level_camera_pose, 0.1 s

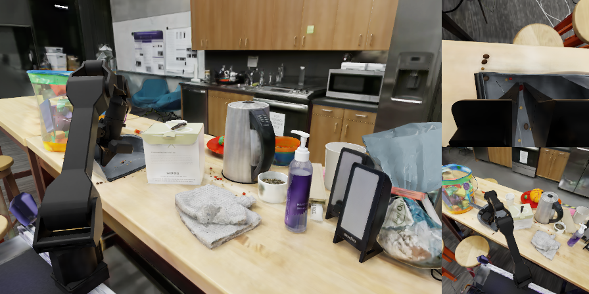R -367 322 796, -30 94 -17, -73 -11 68, 3. Camera 362, 0 33 95, 100 1 0
R408581449470594483427489568003

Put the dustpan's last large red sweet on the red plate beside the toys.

R408580449470594484427488567000
